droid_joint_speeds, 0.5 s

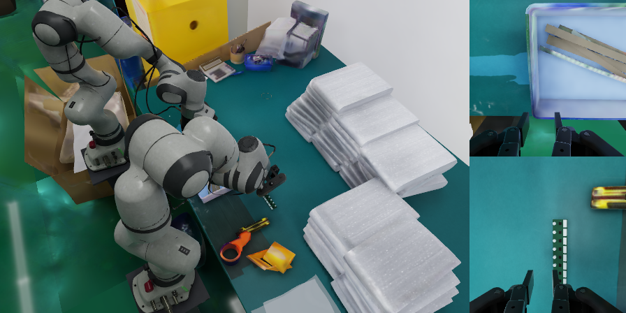R joints 36 4 -24 -153 -24 174 126, 476 -221 99, 29 -1 -96, -96 3 -30, 27. L joints -48 -10 13 -153 -6 132 -31, 279 112 135, -21 0 -98, -2 -100 1, 35. Camera 28 -723 1190, 30 51 -81, 86 -51 0

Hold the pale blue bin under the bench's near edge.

[-0.04, -0.03, 0.05, 0.51, 0.42, -0.96, -0.39, 0.70, 0.00, -0.25, -0.16, 0.02, 0.15, -0.08, -0.27, 0.60]
